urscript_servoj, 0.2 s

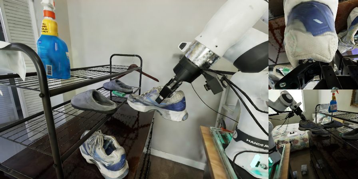R joints 40 -40 -8 -163 -47 138 77, 376 157 252, 53 -13 -84, 21 98 -2, 21. Camera 324 578 404, 34 -90 -28, -93 -37 4
servoj([0.6920, -0.7066, -0.1397, -2.8533, -0.8281, 2.4099, 1.3430])
rq_move(196)

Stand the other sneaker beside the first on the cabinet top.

servoj([0.6173, -0.5595, -0.1101, -2.8568, -0.9530, 2.5333, 1.5212])
rq_move(254)
